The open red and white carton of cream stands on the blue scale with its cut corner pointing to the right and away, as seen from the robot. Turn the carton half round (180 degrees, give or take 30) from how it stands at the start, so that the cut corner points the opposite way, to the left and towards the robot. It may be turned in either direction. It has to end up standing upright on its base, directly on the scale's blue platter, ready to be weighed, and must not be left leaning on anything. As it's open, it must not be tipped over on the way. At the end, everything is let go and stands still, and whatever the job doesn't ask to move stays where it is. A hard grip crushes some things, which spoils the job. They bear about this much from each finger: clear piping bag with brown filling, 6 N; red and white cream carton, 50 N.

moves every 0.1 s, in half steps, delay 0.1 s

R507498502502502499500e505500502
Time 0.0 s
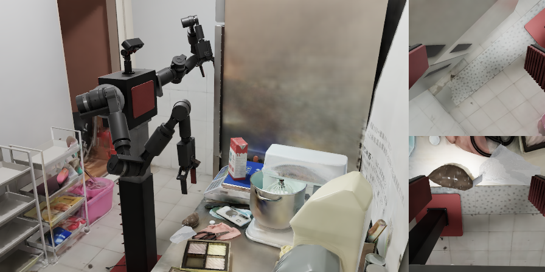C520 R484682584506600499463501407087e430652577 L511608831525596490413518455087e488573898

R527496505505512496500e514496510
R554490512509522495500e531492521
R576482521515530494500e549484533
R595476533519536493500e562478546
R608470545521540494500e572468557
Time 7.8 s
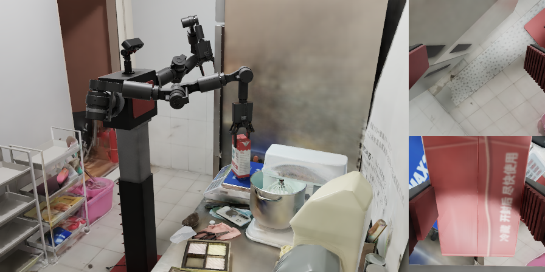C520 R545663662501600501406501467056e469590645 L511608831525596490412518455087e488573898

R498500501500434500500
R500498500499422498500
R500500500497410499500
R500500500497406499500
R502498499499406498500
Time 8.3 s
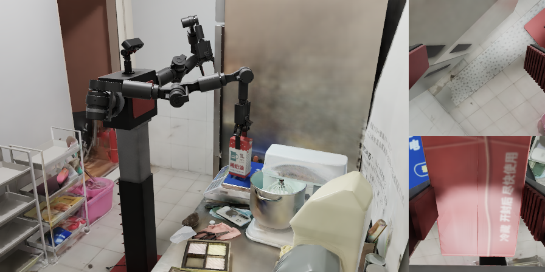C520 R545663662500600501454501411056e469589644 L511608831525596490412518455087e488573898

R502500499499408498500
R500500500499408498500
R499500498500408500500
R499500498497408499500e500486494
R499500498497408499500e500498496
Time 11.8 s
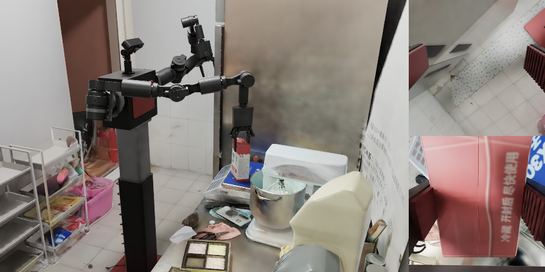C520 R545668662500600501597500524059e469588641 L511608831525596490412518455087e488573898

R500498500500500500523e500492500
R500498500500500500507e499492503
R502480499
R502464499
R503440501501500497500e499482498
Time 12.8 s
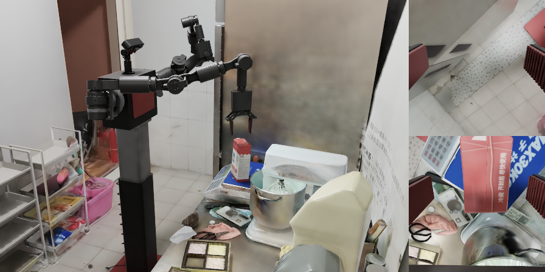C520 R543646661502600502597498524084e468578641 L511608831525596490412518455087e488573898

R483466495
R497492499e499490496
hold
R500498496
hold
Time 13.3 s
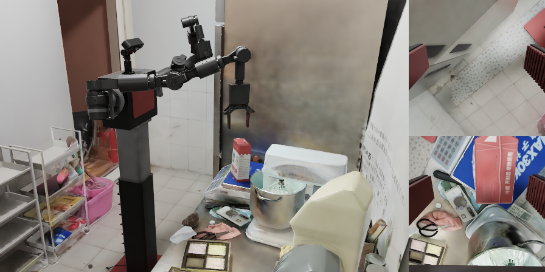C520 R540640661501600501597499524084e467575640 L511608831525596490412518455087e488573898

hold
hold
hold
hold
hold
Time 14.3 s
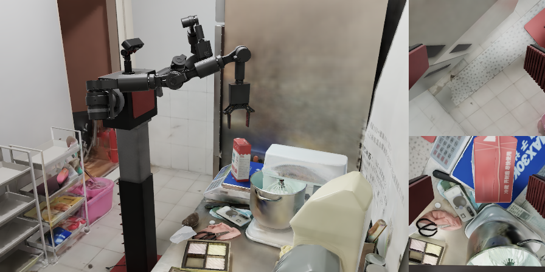C520 R541640661501600501597499524084e467575640 L511608831525596490412518455087e488573898

hold
hold
hold
hold
hold
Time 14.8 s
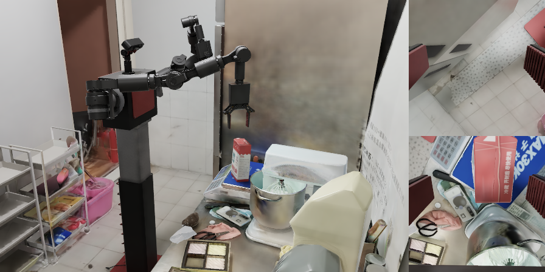C520 R541640661501600501597499524084e467575640 L511608831525596490412518455087e488573898

done
